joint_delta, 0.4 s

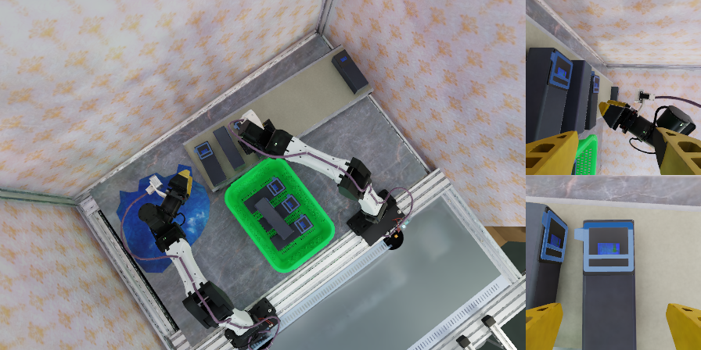R joints 22 122 109 -51 13 23, 495 -151 130, 48 -4 -88, -8 -100 0, 78. L joints -1 119 86 13 61 -71, 520 120 205, 39 -90 -18, 5 -18 98, 57. Camera 241 35 1424, 10 -9 -99, -66 -75 0

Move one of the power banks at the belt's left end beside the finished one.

R500500500500500500499 L488553531654551365495
